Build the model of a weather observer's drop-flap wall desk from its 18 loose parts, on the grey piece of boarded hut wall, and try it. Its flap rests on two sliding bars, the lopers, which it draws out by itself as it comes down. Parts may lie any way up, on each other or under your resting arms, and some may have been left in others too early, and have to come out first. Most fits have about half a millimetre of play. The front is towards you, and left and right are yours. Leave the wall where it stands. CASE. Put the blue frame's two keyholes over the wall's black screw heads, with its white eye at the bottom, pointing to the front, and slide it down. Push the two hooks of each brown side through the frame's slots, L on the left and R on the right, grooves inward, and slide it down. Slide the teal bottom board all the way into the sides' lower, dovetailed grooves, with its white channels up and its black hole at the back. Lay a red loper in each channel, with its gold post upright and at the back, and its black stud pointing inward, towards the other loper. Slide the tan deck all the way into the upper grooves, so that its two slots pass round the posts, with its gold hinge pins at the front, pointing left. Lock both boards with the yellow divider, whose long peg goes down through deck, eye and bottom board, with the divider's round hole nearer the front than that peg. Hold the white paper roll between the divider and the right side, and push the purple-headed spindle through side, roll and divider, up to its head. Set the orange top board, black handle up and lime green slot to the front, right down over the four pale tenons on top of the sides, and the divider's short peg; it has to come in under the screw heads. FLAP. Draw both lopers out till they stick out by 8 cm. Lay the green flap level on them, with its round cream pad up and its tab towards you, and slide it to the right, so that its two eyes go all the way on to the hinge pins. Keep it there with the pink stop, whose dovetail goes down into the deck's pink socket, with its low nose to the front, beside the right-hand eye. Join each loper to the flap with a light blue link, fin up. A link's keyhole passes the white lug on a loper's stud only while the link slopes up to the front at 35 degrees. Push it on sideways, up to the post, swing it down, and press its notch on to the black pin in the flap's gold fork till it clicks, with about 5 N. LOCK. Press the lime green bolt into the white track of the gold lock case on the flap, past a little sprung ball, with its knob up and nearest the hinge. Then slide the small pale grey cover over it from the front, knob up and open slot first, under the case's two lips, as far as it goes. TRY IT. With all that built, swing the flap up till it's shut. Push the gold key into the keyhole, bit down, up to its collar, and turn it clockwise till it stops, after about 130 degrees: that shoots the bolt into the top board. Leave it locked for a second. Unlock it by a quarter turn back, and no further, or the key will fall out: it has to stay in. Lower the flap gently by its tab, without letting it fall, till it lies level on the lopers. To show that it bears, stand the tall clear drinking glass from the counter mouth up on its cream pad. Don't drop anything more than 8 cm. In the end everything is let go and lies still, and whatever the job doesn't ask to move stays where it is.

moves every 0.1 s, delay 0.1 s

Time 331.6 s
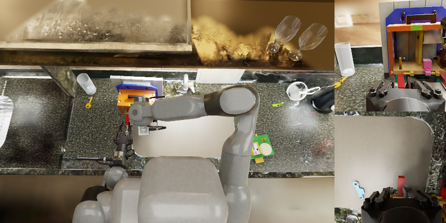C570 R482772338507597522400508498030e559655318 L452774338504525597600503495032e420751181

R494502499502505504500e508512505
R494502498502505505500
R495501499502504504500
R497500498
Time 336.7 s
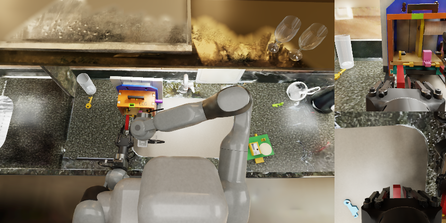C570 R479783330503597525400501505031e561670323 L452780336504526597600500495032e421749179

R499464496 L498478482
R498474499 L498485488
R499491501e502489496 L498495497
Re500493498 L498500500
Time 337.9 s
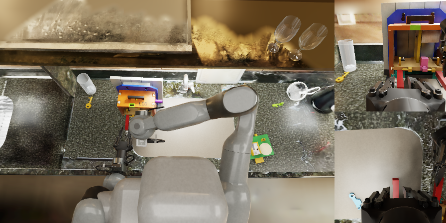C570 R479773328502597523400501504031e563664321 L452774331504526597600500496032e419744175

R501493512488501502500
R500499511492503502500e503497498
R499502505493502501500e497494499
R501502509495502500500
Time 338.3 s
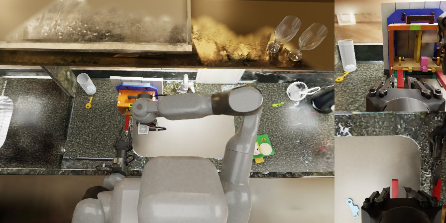C570 R479772330500600506400500502031e567665321 L452774331504526597600500496032e419744175

R499502507494502500500
R500502504496501500500
R499501503
Re498495499
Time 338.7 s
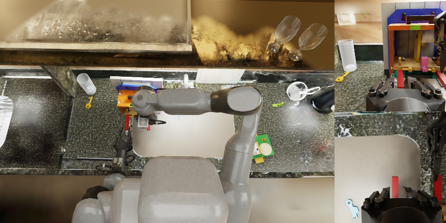C570 R479772332500600500400500504031e566666321 L452774331504526597600500496032e419744175

Re498495499
R501500502
hold
hold
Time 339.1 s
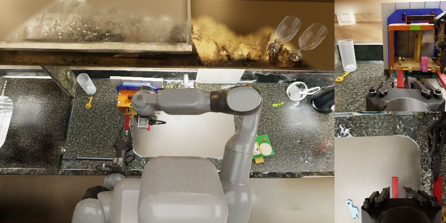C570 R479772332500600500400500504031e565665321 L452774331504526597600500496032e419744175

R501506501
R501512501500501499500
R501515500
R500516500499501499500
R501516500
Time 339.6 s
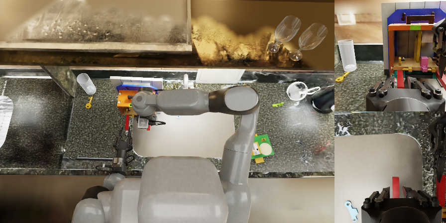C570 R479776332501600500400501505031e565667321 L452774331504526597600500496032e419744175

R500512500
R500509499
R500510500
R500510499
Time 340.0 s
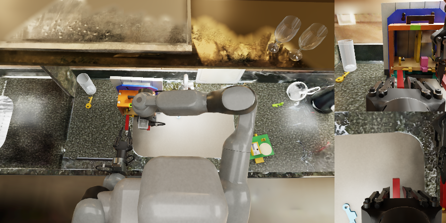C570 R479781332501600500400501505031e564669322 L452774331504526597600500496032e419744175

R500509499
R500505500
R500502500
R500501500501501500478
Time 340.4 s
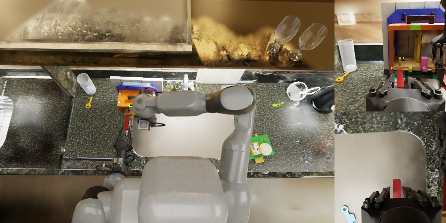C570 R479783332501600499400501505031e563670323 L452774331504526597600500496032e419744175

R500501500501501500478
R500501498500500500485
R500500499500500500493
R500500499500500500493
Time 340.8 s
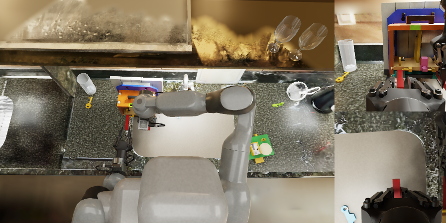C570 R479783333501600500400501506016e563670323 L452774331504526597600500496032e419744175

R500500499500500500493
R500500498
R500500498
R500500497
R499501496
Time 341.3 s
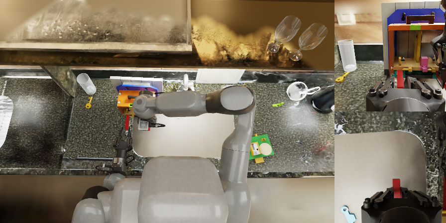C570 R479783332501600500400501506016e563670323 L452774331504526597600500496032e419744175

R499501495
R499500494
R500500494e503506501
R500500495499499500490e504507501
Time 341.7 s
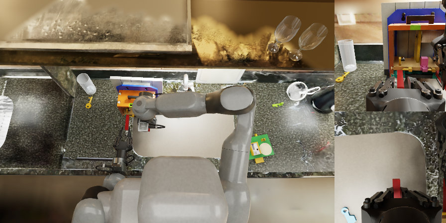C570 R479784331501600501400501506016e563670323 L452774331504526597600500496032e419744175

R499501497
R500501498
R500500498499500501516
R500500498499500501516
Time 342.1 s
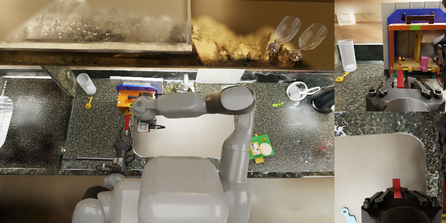C570 R479784330501600500400501506017e564672323 L452774331504526597600500496032e419744175

R500500498499500500513
hold
hold
hold
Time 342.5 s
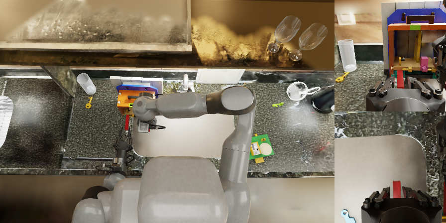C570 R479784330501600499400501505031e564672323 L452774331504526597600500496032e419744175

hold
R500493501
R500486500
R499473501
R500464502
R499475503e502478493
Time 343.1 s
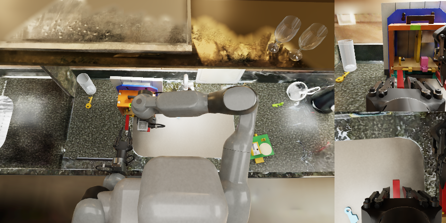C570 R479777329502600498400502506031e565669322 L452774331504526597600500496032e419744175

R500491502e500486496
R502500501
hold
hold
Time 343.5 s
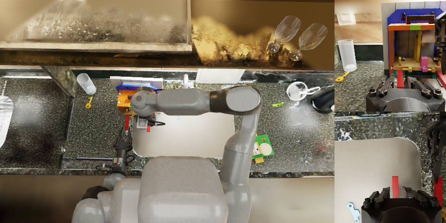C570 R479772330501600499400501506031e565665321 L452774331504526597600500496032e419744175

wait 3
R500499498499501501500e503501500
R500498493497502503500e511507500
R499496488493503507500e522515500
R499493482489504510500e532523499
R500489480486506512500e541530496
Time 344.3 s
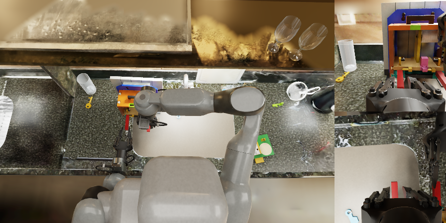C570 R478771326495600492400495508031e571668320 L452774331504526597600500496032e419744175

R503485479484508515500e549536491
R507481481484510517500e557541484
R513476485484511518500e561544475
R519473488484512519500e562545466
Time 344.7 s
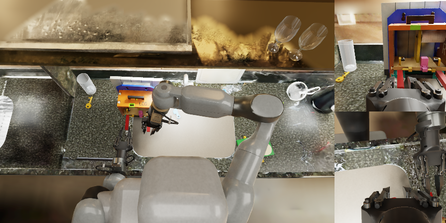C570 R479764317472592472405478521031e590682316 L452774331504526597600500496032e419744175

R526472493485514519500e563544456
R535472496486515518500e561540446
R542473499488515517500e557533437
R549476501491516515500e552525430
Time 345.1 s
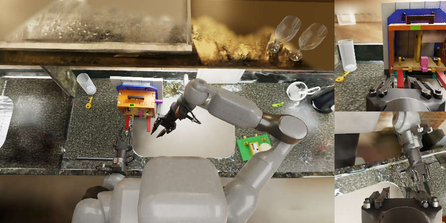C570 R489751313444574462419460543031e613698299 L452774331504526597600500496032e419744175

R554479500493517512500e546516425
R556482498494516509500e539507423
R556484496496515506500e531497424
R553487493497514504500e524488426
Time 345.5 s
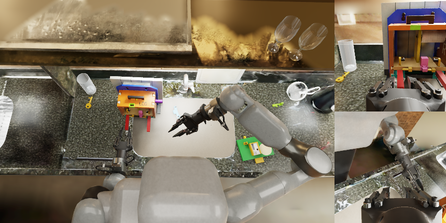C570 R508741312425559468437453562031e630703271 L452774331504526597600500496032e419744175

R550488490498513502500e517482430
R545491489499511499500e511477437
R539492488500509497500e506474447
R532492489500508497500e502476455
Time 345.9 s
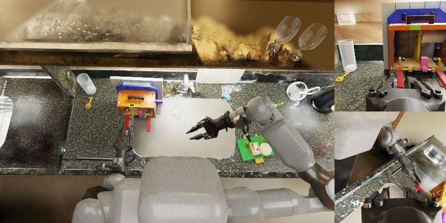C570 R526736308420556479449453572031e637697247 L452774331504526597600500496032e419744175

R525493491500506497500e500478464
R518497492500504497500e499481476
R511501493499502498500e499487486
R505501497e499494494
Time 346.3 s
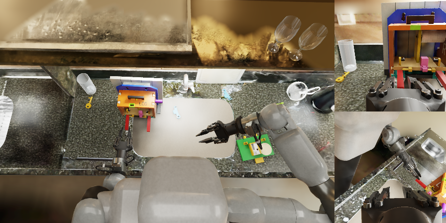C570 R534733305420558485452454575031e637690234 L452774331504526597600500496032e419744175

R502501499
hold
hold
hold
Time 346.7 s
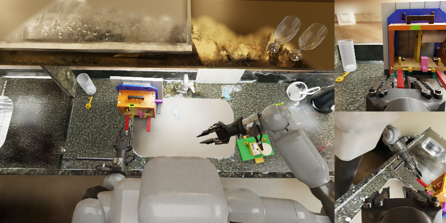C570 R535733304420558485452454575031e637688233 L452774331504526597600500496032e419744175

R509505506499502499500e500499499
R530520519497507496500e500496499
R561541532493513492500e499491499
R590561534489517489500e499487500
R614576524487519485500e499485501
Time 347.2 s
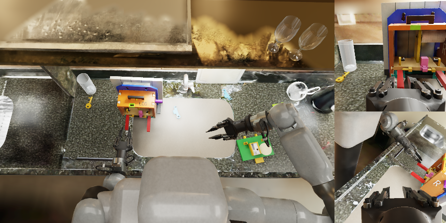C570 R551744313423563491458462582031e637686233 L452774331504526597600500496032e419744175

R630582505484519481500e498483503
R634576484483518479500e498483505
R624562469484515480500e498484506
R600543465487510484500e498488507
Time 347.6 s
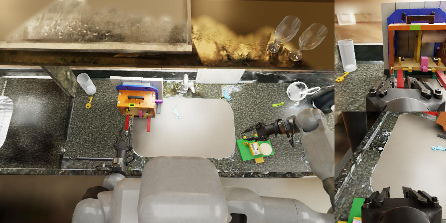C570 R601775314441580494474488596031e637680234 L452774331504526597600500496032e419744175

R564525474491506490500e499493506
R527510488496503496500e500497503
R507502496
R502500498
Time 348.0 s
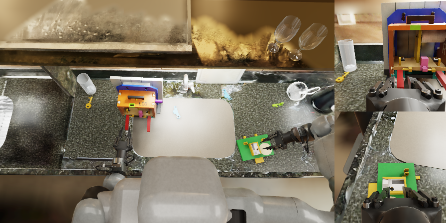C570 R622784307450586489480500598031e636677236 L452774331504526597600500496032e419744175

R502500499
hold
hold
R501500499499500500540
R501500499499500500540
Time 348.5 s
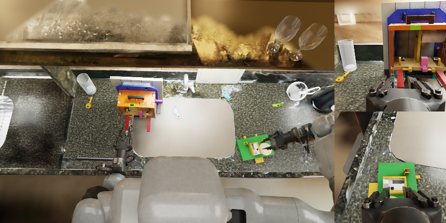C570 R623784306450586489480501598036e636677236 L452774331504526597600500496032e419744175

R500501501500500500537
R499501501500500500518
R499500500500500500507
hold
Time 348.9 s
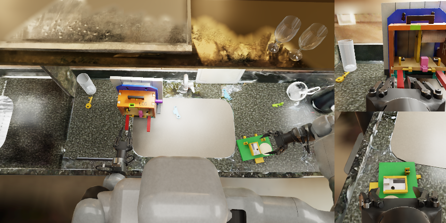C570 R623784306450586489480501598077e636678236 L452774331504526597600500496032e419744175

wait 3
R499506499
R497511498
R496512497499500499500
R495513497
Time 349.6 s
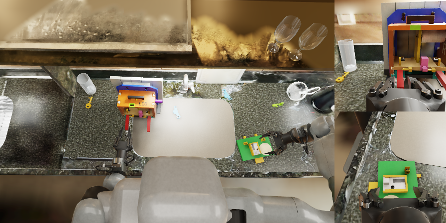C570 R623786306451586489480501598078e636678236 L452774331504526597600500496032e419744175

R494513499
R493515498
R494514498
R495511498
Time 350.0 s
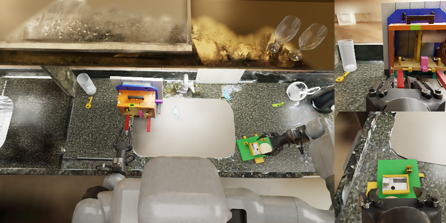C570 R621791306451587489480502598078e637680237 L452774331504526597600500496032e419744175

R496508499
R497508499
R497508499
R497508499
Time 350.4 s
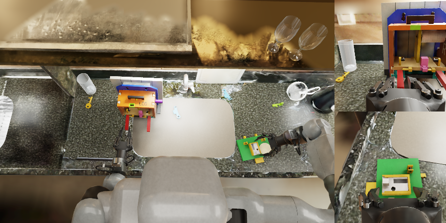C570 R620794306451587489480502598078e637681237 L452774331504526597600500496032e419744175

R497507499
R498505499
R498502499
R499501500500500501473
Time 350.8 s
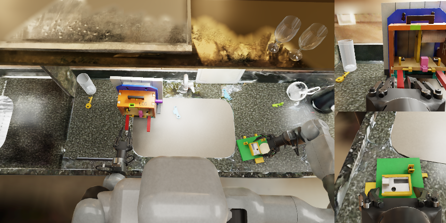C570 R619796305451587489480502598078e637682237 L452774331504526597600500496032e419744175

R499501500500500501473
R500501499500500500482e500497502
R500501499500500500488e500496502
R500501499500500500488
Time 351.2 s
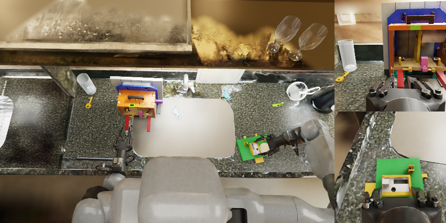C570 R619796305451586489480501598065e637682238 L452774331504526597600500496032e419744175

R500501499500500500488
R500499499
R500496499
R500489499
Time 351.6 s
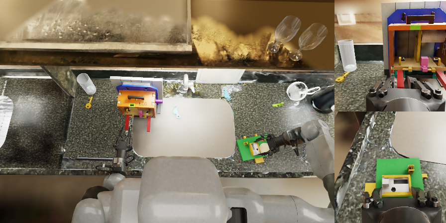C570 R619796305451586489480501598065e637680238 L452774331504526597600500496032e419744175

R500482500
R501466501
R501452502
R503467504
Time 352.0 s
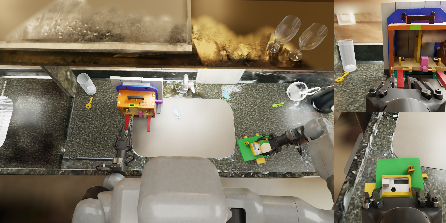C570 R618787304450586488480502598065e636676237 L452774331504526597600500496032e419744175

R504488503
hold
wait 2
L501498504503506504500
L502495508505512509500
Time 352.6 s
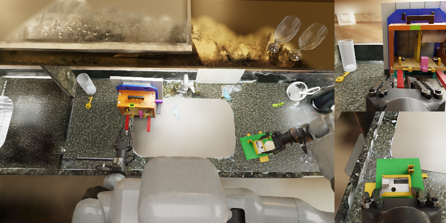C570 R619781305451586489480502598065e635672235 L452773331506525597600501494032e418743175

L500495509505514512500
L501494509505514512500
L500494508505513512500e477497512
L500494507505513512500e478497512
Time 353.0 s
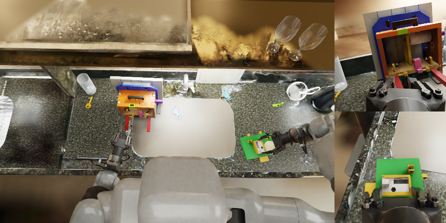C570 R619781305451586489480502598065e635672235 L454771334522521595595518474032e405742181

L500495506504513512500
L500495506504513513500
L500495506504513513500
L500495506504513513500
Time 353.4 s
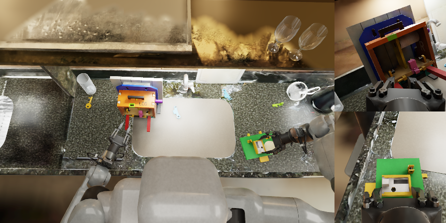C570 R619781305451586489480502598065e635672235 L454769336537521591583536458032e394739187

L500495505504513513500
L500496504504513513500
L500496504504513514500
L500496504503512514500
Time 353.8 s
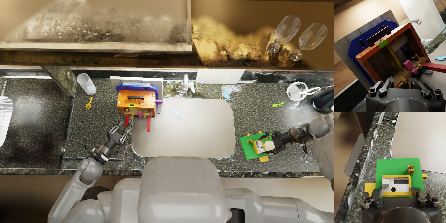C570 R619781305451586489480502598065e635672235 L455768337550525583565553445032e383734195

L500495504503512514500
L501496503503512514500
L500496503503512514500
L500496503503512514500
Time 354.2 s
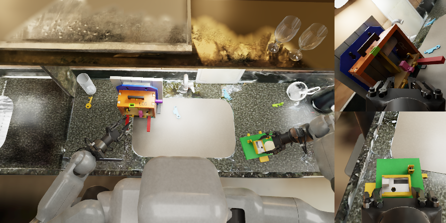C570 R619781305451586489480502598065e635672235 L456767338558533574542566437032e373728204

L500495503503512514500
L501496502502512514500
L501496503503511515500
L501496503503511515500
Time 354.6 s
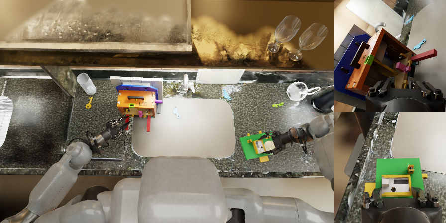C570 R619781305451586489480502598065e635672235 L456766338563544564516574434032e366720214

L502496501502511515500
L501495502502511515500
L502495502503511515500
L502496502503511515500
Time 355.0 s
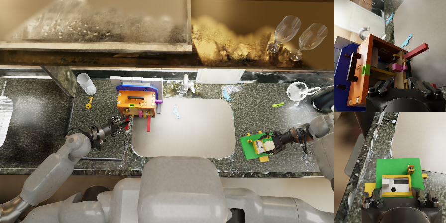C570 R619781305451586489480502598065e635672235 L457765338561557555488576436032e360712225

L502496500502511515500
L502496501502510516500
L502496502503510516500
L503497500503511515500
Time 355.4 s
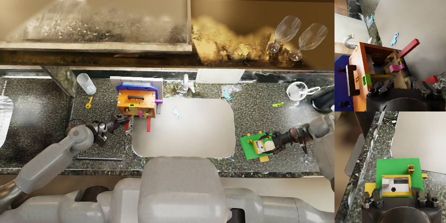C570 R619781305451586489480502598065e635672235 L458764338555569548462571441032e357698239

L502497501502510515500
L503497501502510516500
L503497501503510516500
L503498500503510516500
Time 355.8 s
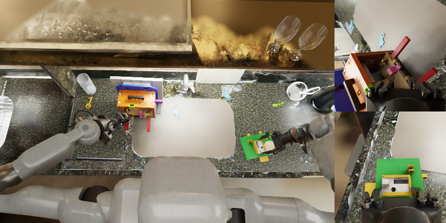C570 R619781305451586489480502598065e635672235 L458763338545579542438561451032e358681254

L504498500503510516500
L504499501503510516500
L504499501503511515500e520471531
L504499501503511515500e522474530
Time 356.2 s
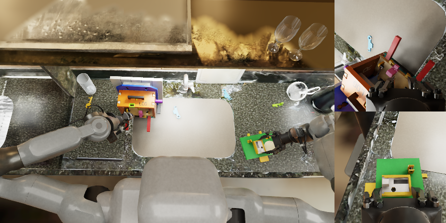C570 R619781305451586489480502598065e635672235 L460762339531586540419546464032e365665269

L505499502504510515500
L506499503505510515500
L507500502505510515500
L507500503505510515500
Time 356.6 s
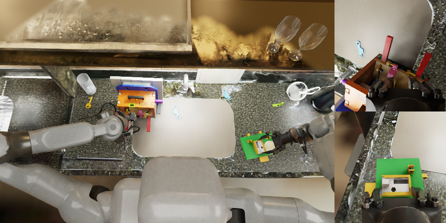C570 R619781305451586489480502598065e635672235 L461762340517589542406528479032e376654281

L509501505505511515500
L510502507505511514500
L506501505503507508500
L505501505502504504500
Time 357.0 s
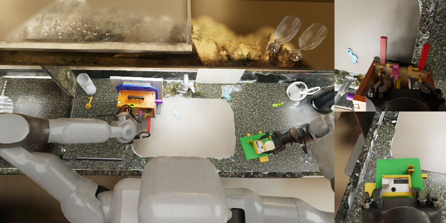C570 R619781305451586489480502598065e635672235 L465762342506589546401510495032e390646292

L505501506502504504500
L505501506502504503500
L504501505502503503500
L503501504501502503500
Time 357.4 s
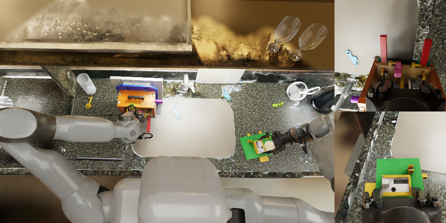C570 R619781305451586489480502598065e635672235 L467763344504587548400504501032e395644295

L503501504501502502500
L503501505502502502500
L503501504501503503500
L502500503
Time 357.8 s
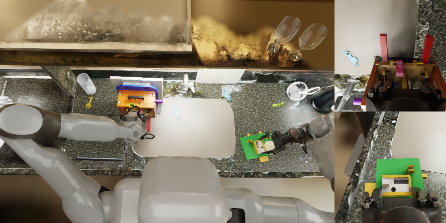C570 R619781305451586489480502598065e635672235 L468763345503587550400501505032e398643298

L501500503
hold
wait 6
L500505501501500500500
L501511502
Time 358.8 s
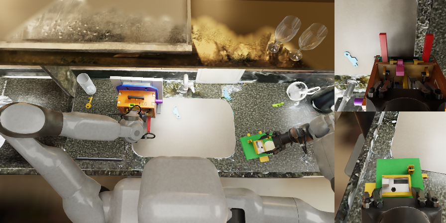C570 R619781305451586489480502598065e635672235 L469763346503586550400500506032e400643299

L500516502
L499515504
L499513504
L499510503
